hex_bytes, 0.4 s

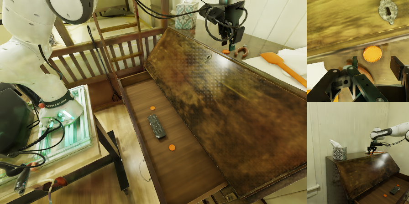R 309 253 561, 24 97 4, -13 -1 99, 56. Camera 536, -7 72 69, 100 9 0

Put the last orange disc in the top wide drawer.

80B7FF8248008008005C1
